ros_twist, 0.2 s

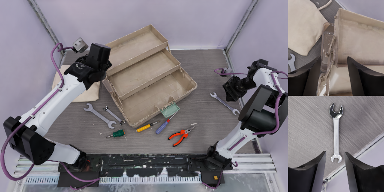R 320 -458 88, 28 24 -93, 66 -75 0, 42. L 388 210 271, 79 35 -50, 55 -78 31, 57. Camera -112 -5 864, 49 1 -87, -1 -100 -1

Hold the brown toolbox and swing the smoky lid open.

right_twist: {linear: {x: 0.000, y: 0.000, z: 0.000}, angular: {x: 0.00, y: 0.00, z: 0.00}}
right_gripper: {position: 0.042}
left_twist: {linear: {x: 0.037, y: -0.039, z: 0.003}, angular: {x: 0.88, y: -0.03, z: 0.05}}
left_gripper: {position: 0.046}
